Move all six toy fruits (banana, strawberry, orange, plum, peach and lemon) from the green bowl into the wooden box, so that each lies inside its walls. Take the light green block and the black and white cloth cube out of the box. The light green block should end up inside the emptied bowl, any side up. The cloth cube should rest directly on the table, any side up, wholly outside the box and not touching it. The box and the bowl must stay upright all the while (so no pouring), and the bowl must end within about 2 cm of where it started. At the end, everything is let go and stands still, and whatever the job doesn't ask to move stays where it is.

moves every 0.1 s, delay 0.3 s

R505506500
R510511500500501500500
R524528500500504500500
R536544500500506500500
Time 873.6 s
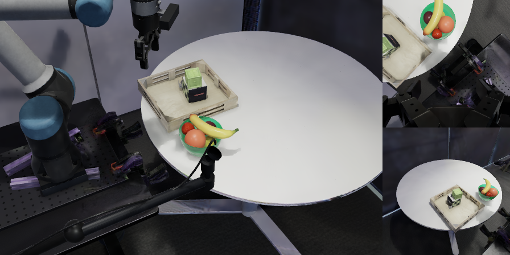C546 R471683496499600501474501404085

R549561499499510500500
R559574499499513501500
R566583498499516501500
R569588498499518501500
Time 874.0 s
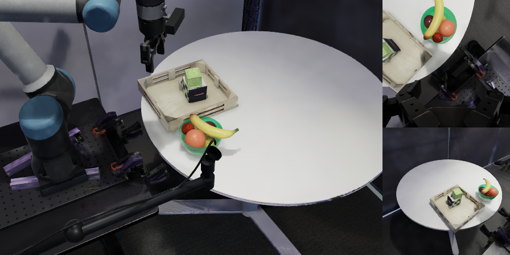C546 R477688496500600501471501404085

R569589498499518501500
R568588498499517501500
R560579498499514501500
R553570498499512500500
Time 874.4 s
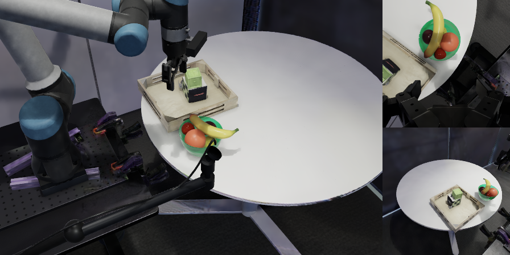C546 R492706496500600501460501408085

R541554499499508500500
R531541499500506500500
R519527499500504500500
R511516499
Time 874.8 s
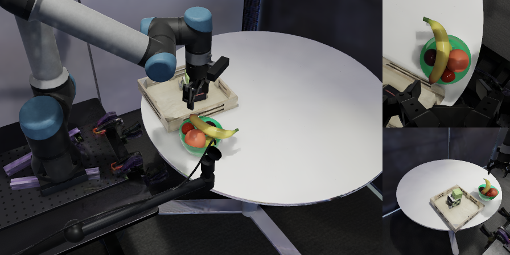C546 R508725496500600500449500414085

R505509499
R502505499
R501503499
hold
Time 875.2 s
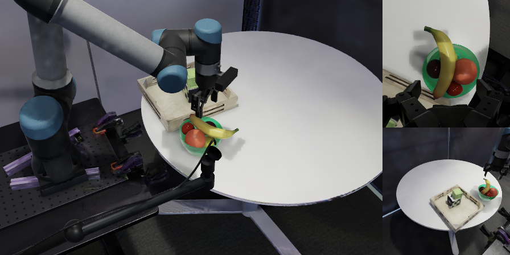C546 R513732496500600500446500416085

hold
hold
hold
hold
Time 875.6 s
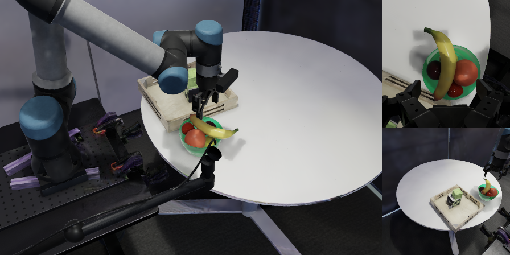C546 R514733496500600500445500416085

hold
R503505497501497499474
R507511494501495499474
R513526489503491497474
R517540486504488496475
R514548488503489496490
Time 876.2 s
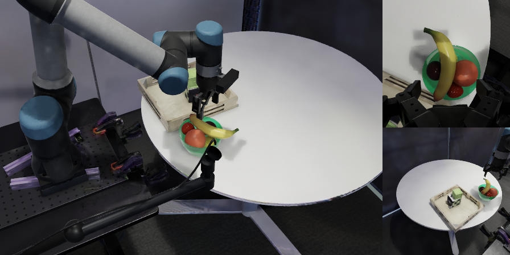C546 R514734495500600500446500416085

R511552492502492497500
R506547495501495498500
R502541498
R500534500
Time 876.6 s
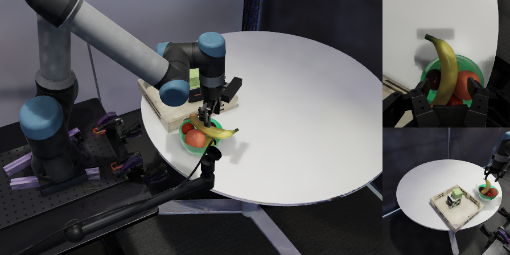C546 R518741493503600503453504412059

R499528500
R498520501
R498513501
R498507500500500501460
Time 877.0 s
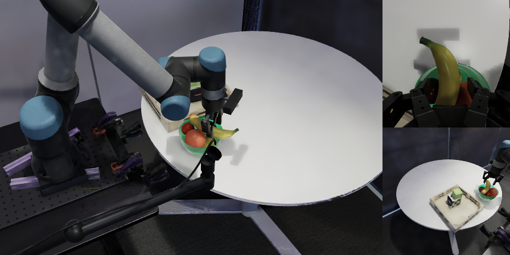C546 R520751492505600504455505411059

R498503500500500501460
R498500500500500501460
R498499500500500501460
R498498500500500500460
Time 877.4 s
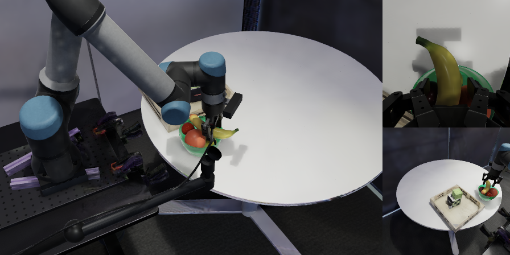C546 R520755492505600504455505411058

R499498500500500500467
R499498500500500500468
R499499500500500500468
hold
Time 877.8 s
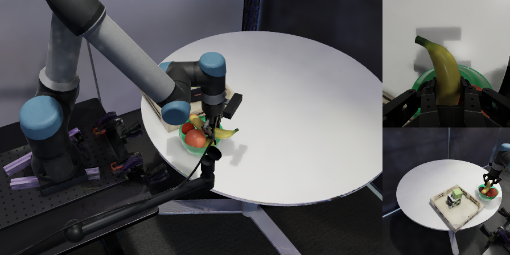C546 R520755492504600504455505411032

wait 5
R498492501
R498484501
R489476513
R481471525500501500490
R467478548499503501490
R454487567499504501490
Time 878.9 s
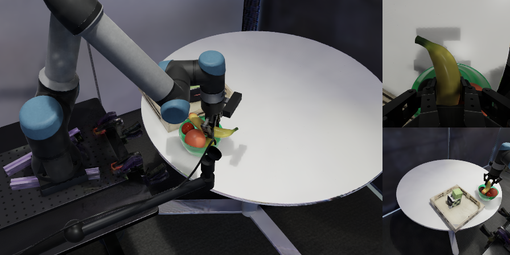C546 R519753492504600504455505411032

R443495582498506502490
R436501592498507502490
R432504597498507503490
R430506599498507503490
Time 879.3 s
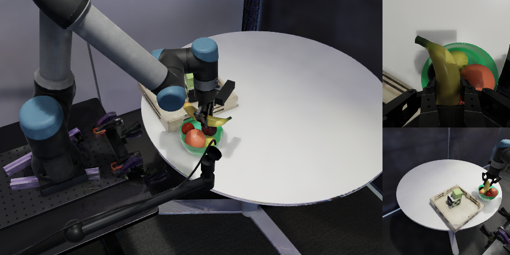C546 R512748502503600503453504412032

R433516595498507503490
R436525590498506502490
R449543572498505501490
R462556555499503501490
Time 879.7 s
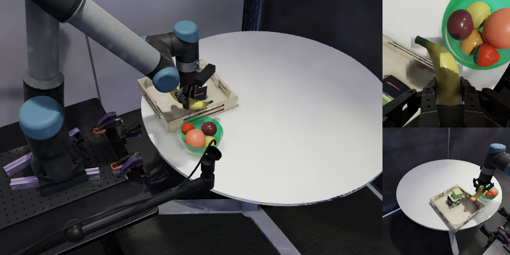C546 R497748524501600502448502415032

R476558536
R486556522
R492546512
R496537506
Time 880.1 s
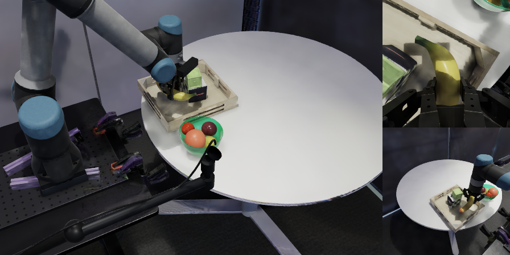C546 R483757542500600500444500417032

R498526503500500500514
R499517502500500500512
R499510501500500500512
R499506501500500500512
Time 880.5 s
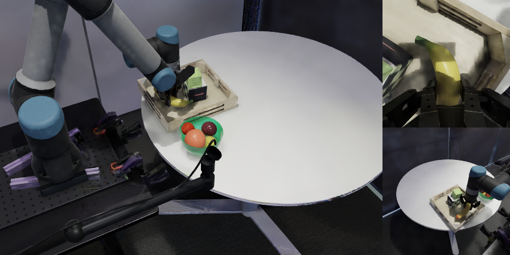C546 R481768546500600500444500417032

R499504501500500500507
R499502501
hold
hold
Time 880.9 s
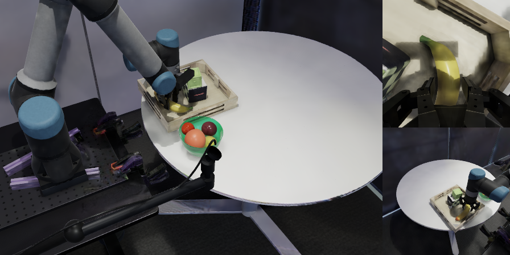C546 R481771546500600500444500417044

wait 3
R501492500
R501485500
R501464499
R503446498
R512437488500493500524
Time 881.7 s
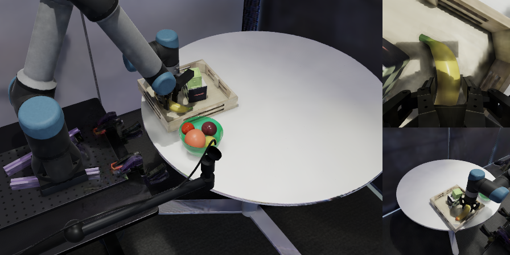C546 R480771547499600500444500417043

R521434478500487500524
R533446463500471500524
R542458452500458501523
R548470445500446501508
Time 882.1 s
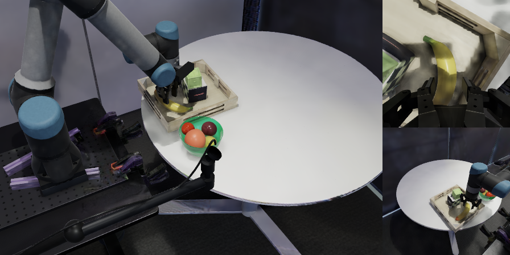C546 R481761546499600500445499416044

R551478442500439502500
R552483440500435502500
R552486440500433502500
R552487439500433502500
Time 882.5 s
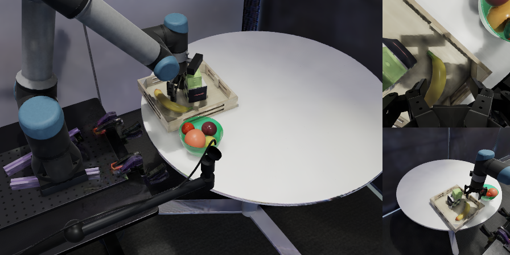C546 R489751536498600499473499404067

R553487438500434502500
R551488441500442502500
R548490444500450502500
R539492455500463502500
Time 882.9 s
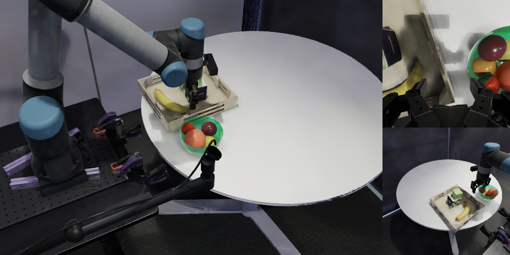C546 R501748522497600498527499404067

R530493464500474501500
R520495476500484501500
R513497485500491500500
R508498491500495500500
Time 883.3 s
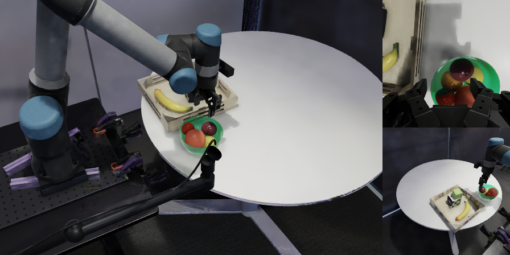C546 R512745509496600497565500424067

R505498495
R504499497
R503499498
R502499498
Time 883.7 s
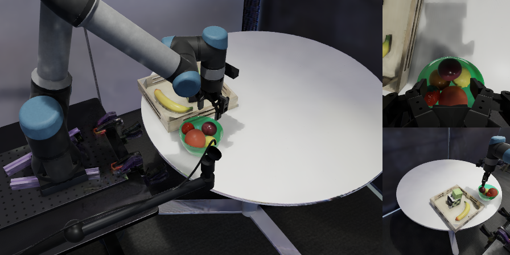C546 R516745505496600496573500431067

R502499499
hold
hold
hold
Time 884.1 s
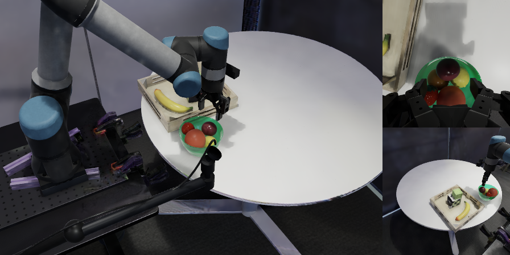C546 R516744504496600496573500432067

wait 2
R500505502497501503500
R502510504495501506500
R501524503494501507500
R499537502495500506500
R498541500497500504500
R497542499
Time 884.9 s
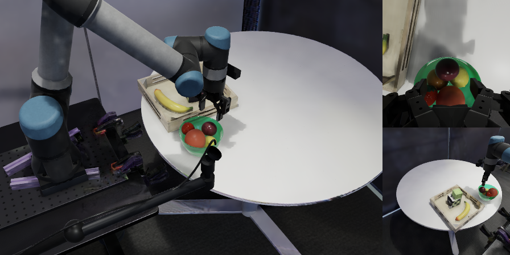C546 R517745504494600494573501432067

R497537498
R496533498
R496527498
R496523498
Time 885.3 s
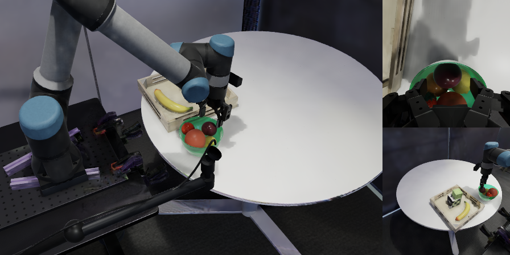C546 R517754504490599491573501431067

R496516498
R497511499
R497506499500500500460
R498503500500500500460
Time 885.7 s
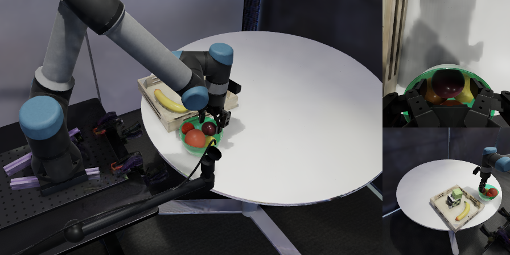C546 R516761504490599491573501431067

R498501500500500500460
R498499500500500500460
R498499500500500500460
R499499500500500500460
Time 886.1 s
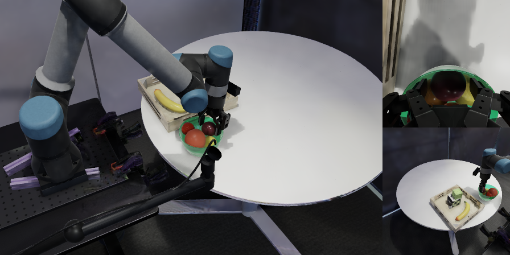C546 R516762504490599491573501431058

R499499500500500500460
R499499500500500500460
hold
hold
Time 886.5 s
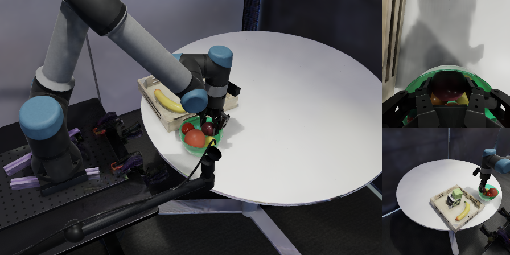C546 R516762504490599491573501431048

R500492501
R501485501
R503467504
R506450507
R509438520
R512431533
R513446557501509498490
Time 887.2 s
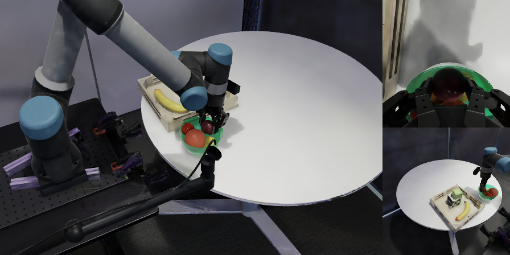C546 R516759504490599491573501431048

R513462577502517495490
R512484594503525493490
R512501605504531492490
R511514611504533492490
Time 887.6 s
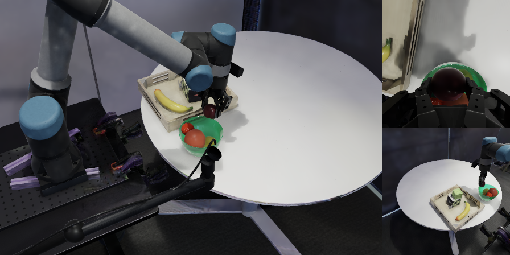C546 R518745511490599491571501430048

R510522614504534492490
R509534607504530493490
R508544598504526494490
R507555577503518496490
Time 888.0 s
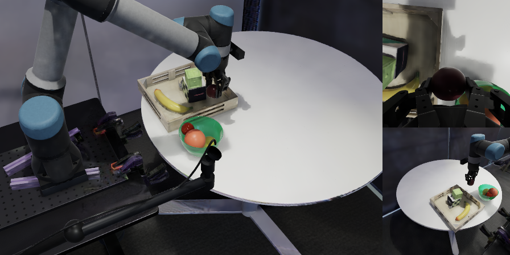C546 R520743534494600496553499415048

R505563557502512497490
R504560537501506498490
R503555522501503499490
R502544513
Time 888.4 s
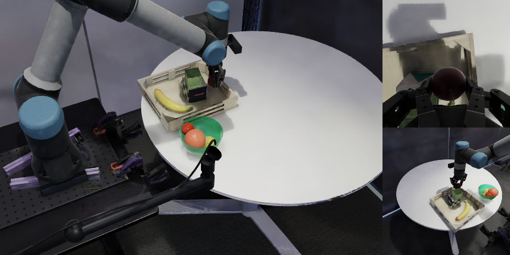C546 R522752557499600499533499406048

R502535507
R502524505500500500514
R501515503500500500514
R501509503500500500514
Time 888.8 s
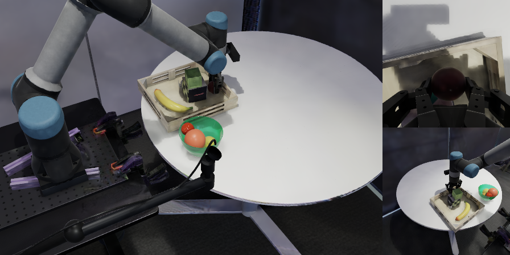C546 R522765563500600500529500404048

R501505502500500500514
R502503502500500500509
R502503502
R502502502
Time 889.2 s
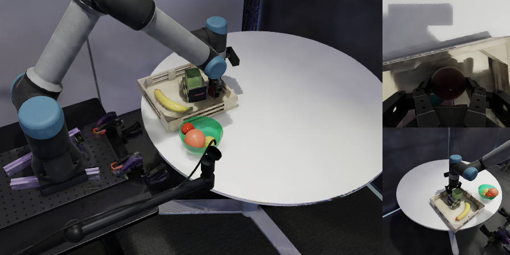C546 R522770564499600500529500404057

R501501502
hold
hold
hold
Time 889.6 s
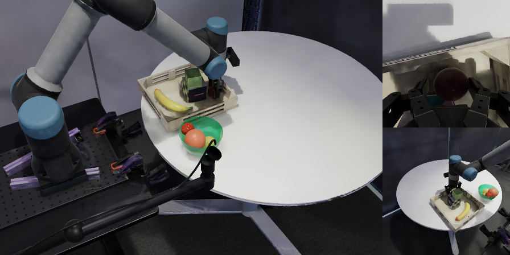C546 R523770564499600500529500404062

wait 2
R500493499
R500486499
R500466499
R500448499
R499432491
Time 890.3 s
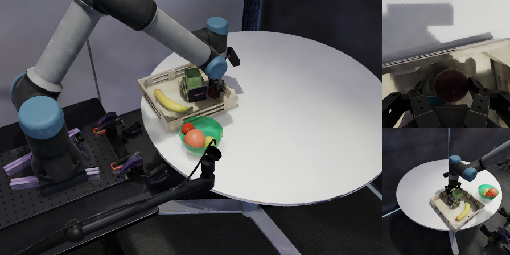C546 R523770565499600500529500404062

R498421484
R494426463501493501523
R490434444502487503523
R485454423504478505523
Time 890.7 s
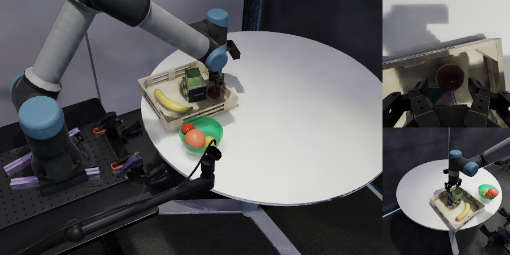C546 R522760564499600499529500404062

R481471408505470508522
R479485398506464509507
R477494393506461510500
R476498390506459511500
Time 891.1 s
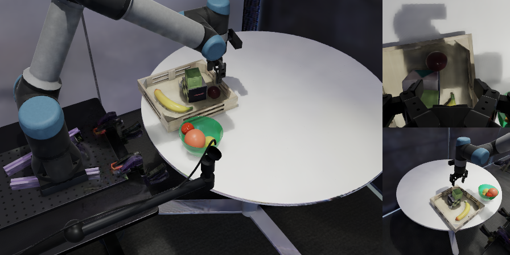C546 R521744553498600501538502407081

R475500389507458511500
R476501392506461511500
R476502395506463510500
R479502407505470508500
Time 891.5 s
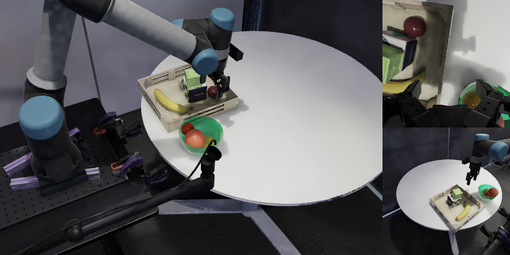C546 R517742528489599503564509424085

R481502418504476507500
R484501437503483505500
R487500453502489504500
R491500470501493502500
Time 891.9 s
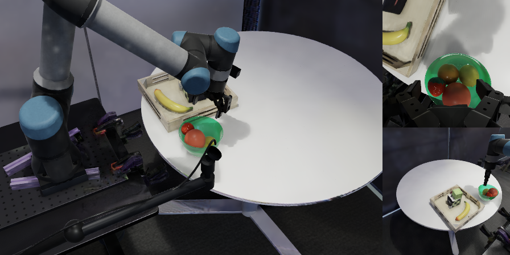C546 R512742503480598503583518447085

R493500482501496502500
R495500490
R496500495
R497500497
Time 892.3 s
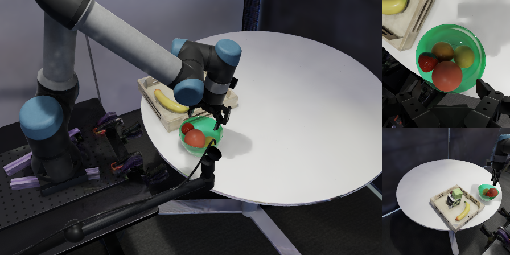C546 R510743490477597502588522458085

R497500498
R498500498
hold
hold
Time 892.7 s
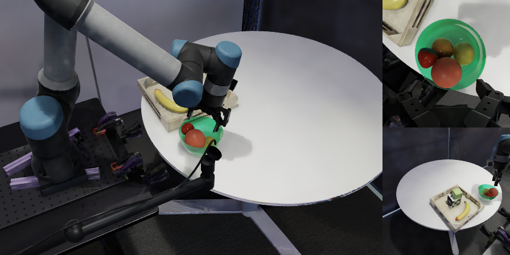C546 R509743489476597502588523459085

hold
hold
hold
hold
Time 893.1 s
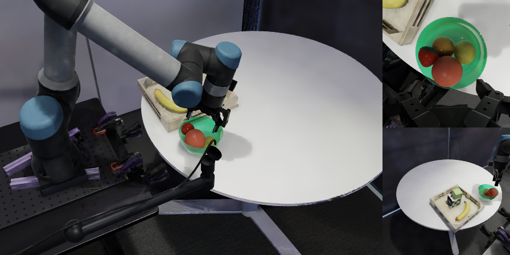C546 R509743488475597502588523459085

R501505501499499505500
R501510501499498510500
R496525501499498510500
R491538501499498508500
R488543501500499505500
R487544501
R488539501
R489534501
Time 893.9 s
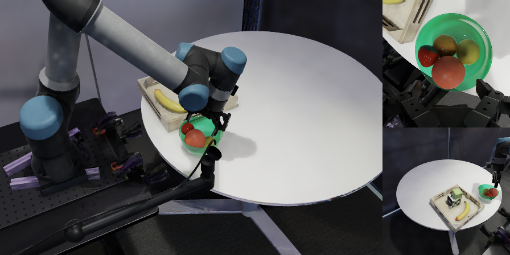C546 R508747488468595501587529460085

R491529501
R492525501
R494518501
R496512501
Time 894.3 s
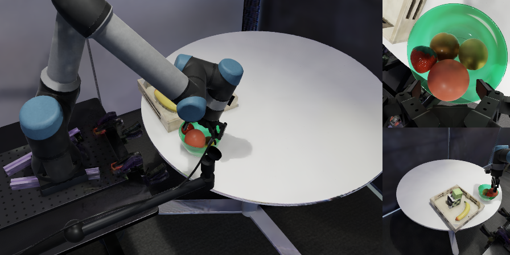C546 R505757488467594501586531460085

R498508501500500500460
R499505501500500500460
R500501501500500500460
R501498501500500500460
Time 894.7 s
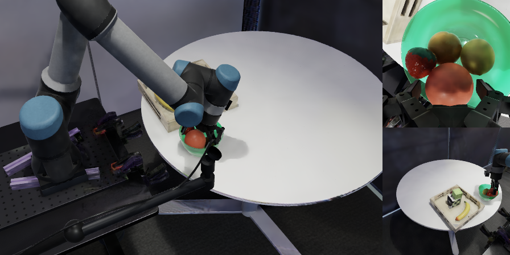C546 R503761488467594501586531460085

R501497501500500500460
R501497501500500500460
R501497501500500500460
R501497500500500500460
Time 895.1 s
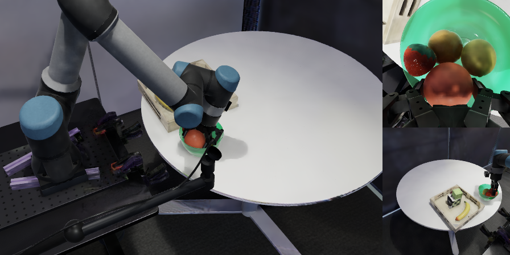C546 R503762488467594501586531460066

R501497500
R501497500
R502497500
R502497500
R502498500
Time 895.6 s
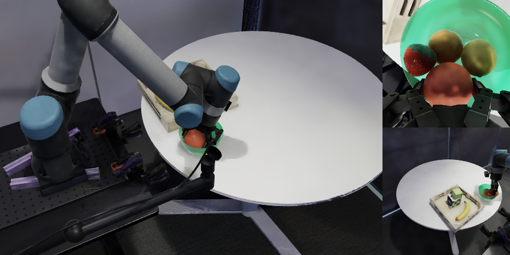C546 R503762488467594501586531460066

hold
hold
hold
hold
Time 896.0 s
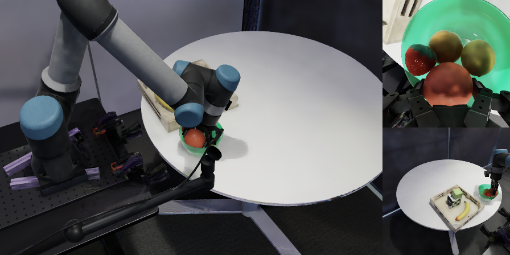C546 R503761488467594501586531460066

hold
R502494500
R504487500
R510469502
R515453504
R517442520
R517436535
R511444560500497496490
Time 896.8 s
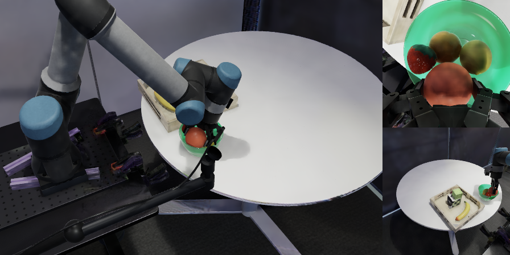C546 R505758489467594501586531460066

R504455580501495493490
R498467597501493490490
R493476607501492489490
R490481612501491488490
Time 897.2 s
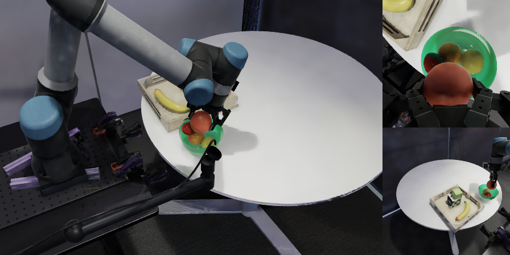C546 R509744496468595501587530461066

R489484615501491487490
R489486616501490487490
R488488616501490487490
R488488616502490487490
